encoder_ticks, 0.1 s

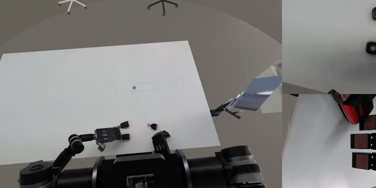R joints 83 -92 -148 -65 -116 55 84, 233 -183 25, 45 47 -76, 81 -57 13, 45, tips -28 91 160, -22 147 174, -36 157 140, -34 176 113. L joints 67 56 129 107 104 59 45, 243 283 88, -73 -31 -61, -69 28 67, 117, tips -34 -92 163, 54 -218 212, 49 -245 187, 47 -262 153. Camera 50 -15 1438, 42 -2 -91, -8 -100 -2
2998,1002,359,1312,730,2671,3008,45,-28,91,160,-22,147,174,-36,157,140,-34,176,113,2812,2682,3514,3260,3232,2725,2563,117,-34,-92,163,54,-218,212,49,-245,187,47,-262,153

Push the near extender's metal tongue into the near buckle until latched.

2990,997,375,1319,706,2664,3022,35,-27,91,161,-19,147,173,-39,146,130,-37,165,104,2887,2707,3498,3303,3359,2680,2473,117,-34,-92,163,54,-218,212,49,-245,187,47,-262,153
